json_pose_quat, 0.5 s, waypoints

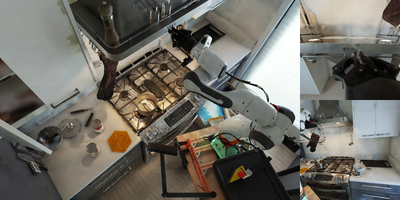R 446 329 795, 90 43 4, -43 90 -2, 19. Camera -319 645 1517, 48 -12 -87, -25 -97 0
{"arm": {"position": [0.446, 0.329, 0.795], "rotation": [0.703, -0.159, 0.676, 0.152], "gripper": 0.019}}

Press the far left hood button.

{"arm": {"position": [0.410, 0.309, 0.783], "rotation": [0.692, -0.156, 0.687, 0.158], "gripper": 0.060}}
